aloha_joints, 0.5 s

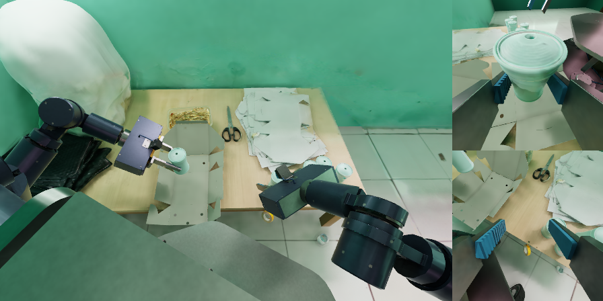R joints 147 -98 11 95 35 -74 -144, 445 55 161, 33 54 -77, 85 -52 0, 60. L joints -74 -63 79 -128 -82 81 57, 391 327 138, 26 -82 -52, -95 -31 0, 42. Torso joints 113. Base. Head 28 55. Camera 145 37 700, 51 26 -82, 46 -89 0
[-1.286, -1.101, 1.376, -2.231, -1.433, 1.405, 1.000, 0.45, 2.569, -1.706, 0.191, 1.660, 0.605, -1.289, -2.508, 0.66, 0.113, 0.000, 0.000, 0.000, 0.488, 0.959]

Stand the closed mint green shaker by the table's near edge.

[-1.208, -1.100, 1.255, -2.246, -1.485, 1.415, 1.030, 0.00, 2.569, -1.706, 0.191, 1.660, 0.605, -1.289, -2.508, 0.66, 0.113, 0.000, 0.000, 0.000, 0.486, 0.958]
